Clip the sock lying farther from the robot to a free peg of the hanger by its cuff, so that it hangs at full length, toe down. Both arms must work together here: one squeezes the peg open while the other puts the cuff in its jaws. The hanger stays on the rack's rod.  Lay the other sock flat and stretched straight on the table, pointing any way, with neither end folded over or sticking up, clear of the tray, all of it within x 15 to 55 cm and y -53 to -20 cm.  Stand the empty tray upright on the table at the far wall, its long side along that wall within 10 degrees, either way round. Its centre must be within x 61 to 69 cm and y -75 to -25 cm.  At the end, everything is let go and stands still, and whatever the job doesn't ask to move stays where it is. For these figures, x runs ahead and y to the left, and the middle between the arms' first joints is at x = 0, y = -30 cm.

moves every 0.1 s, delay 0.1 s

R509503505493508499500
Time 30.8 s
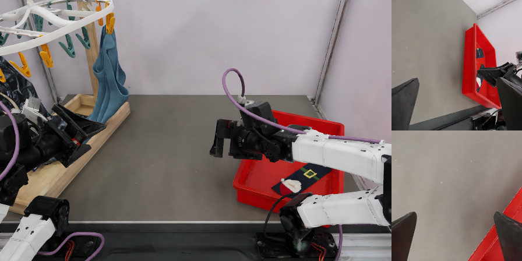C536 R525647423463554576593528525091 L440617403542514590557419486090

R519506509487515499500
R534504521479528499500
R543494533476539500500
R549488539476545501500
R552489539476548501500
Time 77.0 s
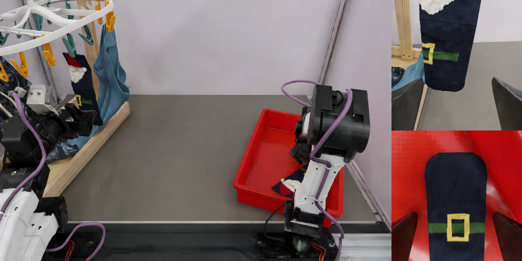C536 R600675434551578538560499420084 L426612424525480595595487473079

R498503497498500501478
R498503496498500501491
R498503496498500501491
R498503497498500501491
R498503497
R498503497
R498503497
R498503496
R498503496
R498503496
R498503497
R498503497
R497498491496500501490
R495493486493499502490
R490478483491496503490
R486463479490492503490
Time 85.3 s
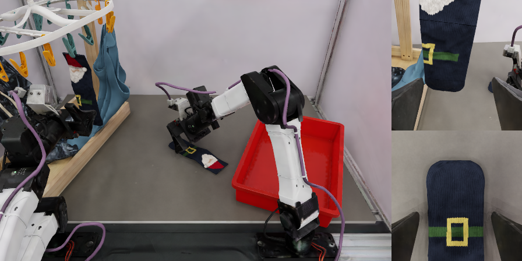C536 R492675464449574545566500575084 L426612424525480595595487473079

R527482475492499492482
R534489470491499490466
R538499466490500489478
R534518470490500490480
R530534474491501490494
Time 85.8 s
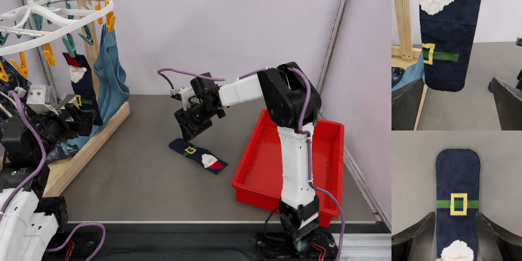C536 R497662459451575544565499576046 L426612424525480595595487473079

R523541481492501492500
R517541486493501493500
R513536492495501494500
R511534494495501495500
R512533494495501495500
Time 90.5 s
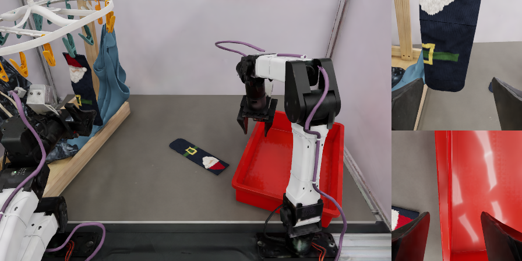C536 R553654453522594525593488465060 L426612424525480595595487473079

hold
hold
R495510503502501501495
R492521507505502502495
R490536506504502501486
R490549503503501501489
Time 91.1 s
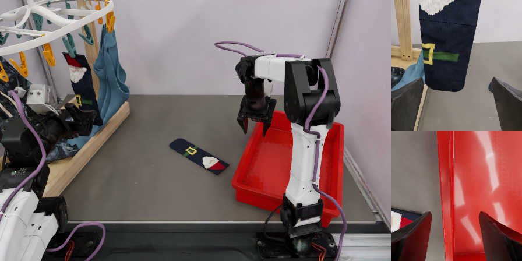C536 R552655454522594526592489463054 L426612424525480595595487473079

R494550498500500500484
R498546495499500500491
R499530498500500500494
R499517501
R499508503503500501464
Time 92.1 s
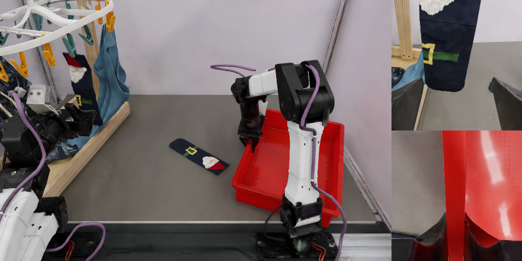C536 R551671453522594525592488463013 L426612424525480595595487473079

R500505498
R500505498
R500505498
R500505498
R500505498
R500505498
R500505498
R500505498
R497504499500493500490
R494503500500486500490
R489501501500476500490
R483500503499467500490
R479499503499458501490
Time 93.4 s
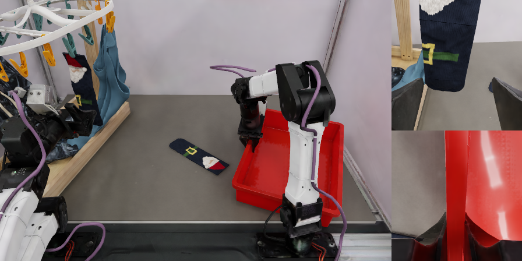C536 R550671453521594528594488468013 L426612424525480595595487473079

R478498502498452500490
R482498500498449500490
R485498499498448500490
R490498498498447500490
R493497498498447500490
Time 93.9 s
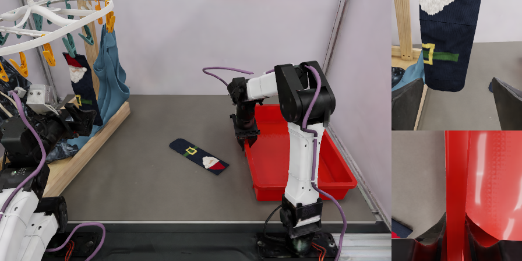C536 R545671455508594534599488510013 L426612424525480595595487473079

R498497499498447500490
R503497500498448500490
R506497502498448501490
R508497504498448501490
R511497506498448502490
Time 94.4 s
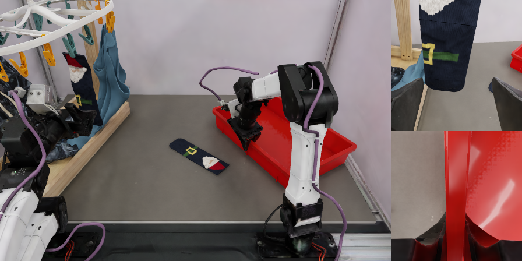C536 R547672456491595531581488557012 L426612424525480595595487473079

R512497510498448502490
R514497514498448503490
R515497517498448503490
R517498518497448504490
R518497519496449505490
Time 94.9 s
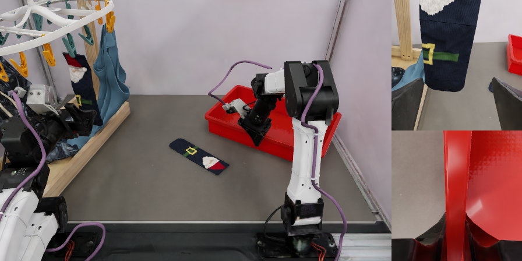C536 R556672463479595522546489588012 L426612424525480595595487473079

R518497523496452505490
R516497524495455506490
R509497524495465507490
R503497522495475507490
R495497516495484507490
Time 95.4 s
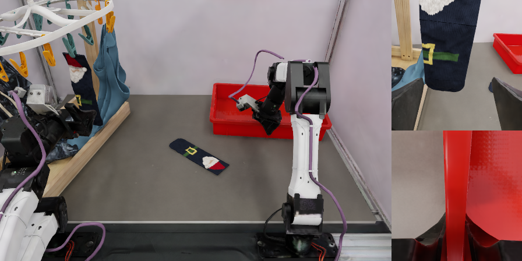C536 R567672478473596512508490599012 L426612424525480595595487473079

R492497514496490506490
R490497510497494506490
R490497509498496506490
R490497503498496506490
R490497499497496506490
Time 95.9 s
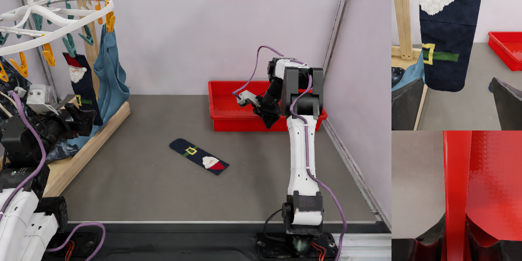C536 R569672488472595510498489599012 L426612424525480595595487473079

R490497496497497506490
R490497495497497506490
R490497494497497506490
R490497494497497506490
R490497494498497506490
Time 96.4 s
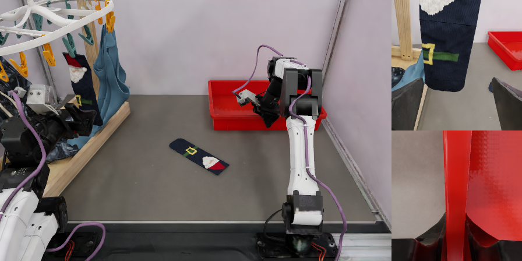C536 R569672489472595509498489599012 L426612424525480595595487473079

R490498494498497506490
R490498494498497506490
R491499494498497505490
R492499495498498505490
R494499496499499504490
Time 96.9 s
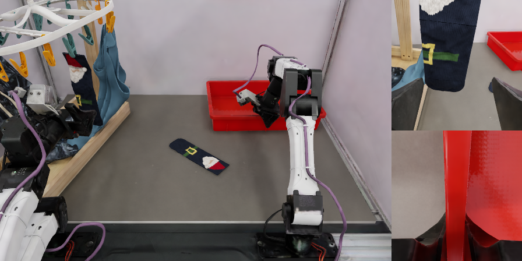C536 R568671488470595508495490599012 L426612424525480595595487473079

R495499497499500503490
R497500498
R499500498
hold
hold
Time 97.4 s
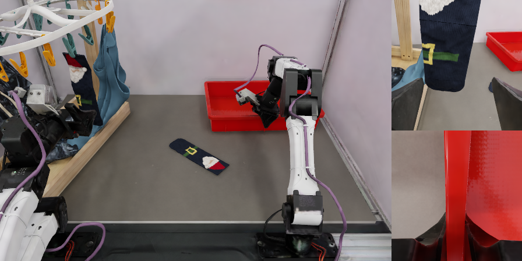C536 R566671488466594507494491599012 L426612424525480595595487473079

R502501499
R502501499
R503501499
R502501500
R503501500
R503500500
R503500500
R503500500
R502500500500501498540
R502500500500501499540
R503500501500501498539
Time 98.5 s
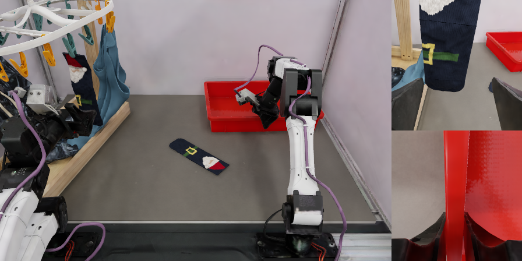C536 R566672487465594505495493600033 L426612424525480595595487473079

R503497506503500498507
R503496508504500498500
R504496508504500498500
R503497508504500498500
R503497508504500498500
R503485506505500498500
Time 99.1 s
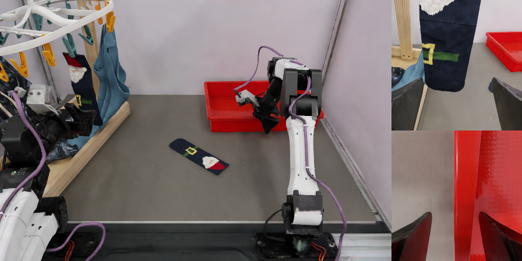C536 R566672485465594504496495600055 L426612424525480595595487473079

R503474503506500498500
R502456500509500499500
R501438499513500499500
R500429488515500499500
R499429477514500499500
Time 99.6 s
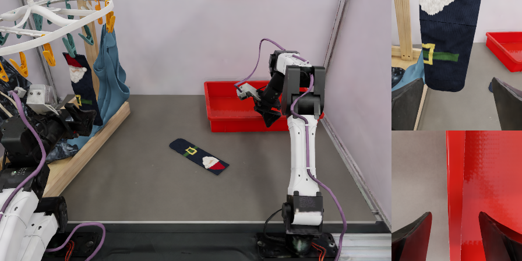C536 R566662487467593512496486599055 L426612424525480595595487473079

R499447468509500499500
R499463469507500499500
R499484480503500499500
R500498491
R500502501
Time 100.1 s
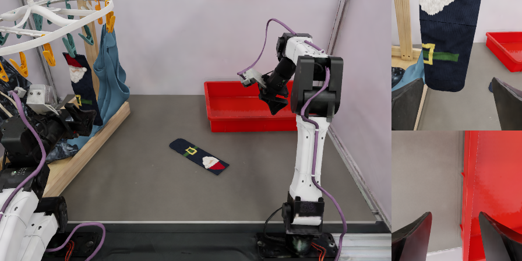C536 R566643476467592522495475597055 L426612424525480595595487473079

R501504501
R501504501
R501504501
R500503501
R500503501
R500502500
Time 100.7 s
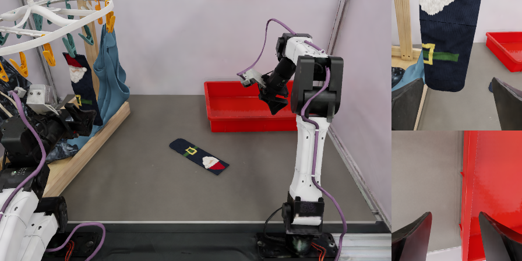C536 R566643476468592523495475597055 L426612424525480595595487473079

R500502500
hold
hold
hold
hold
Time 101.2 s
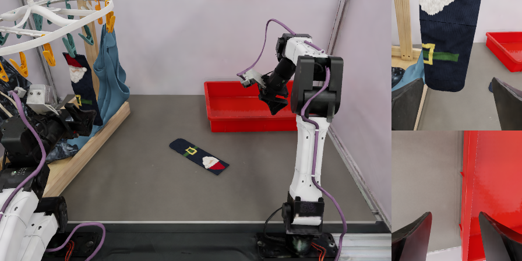C536 R566643476468592523495475597055 L426612424525480595595487473079

hold
hold
hold
hold
hold
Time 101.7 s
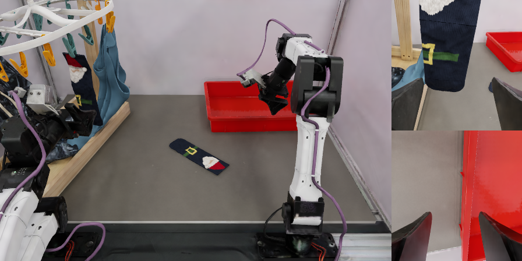C536 R566643476468592523495475597055 L426612424525480595595487473079

hold
hold
hold
hold
hold
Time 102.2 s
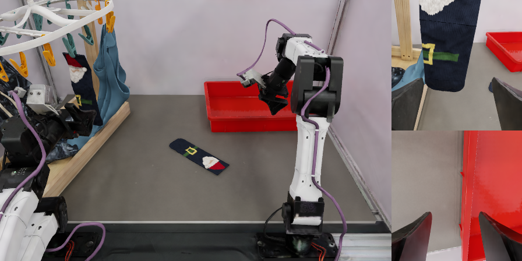C536 R566643476468592523495475597055 L426612424525480595595487473079

done
